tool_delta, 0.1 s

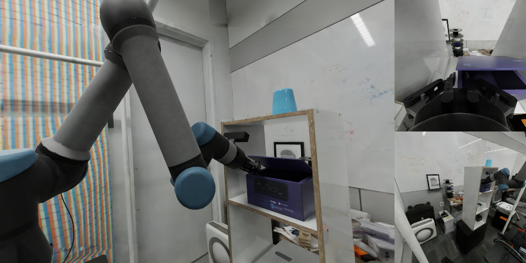R 198 143 601, 68 52 52, 61 0 -79, 26. Camera 254, 0 -3 100, 100 7 0

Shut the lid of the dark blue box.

R501504454500503500499
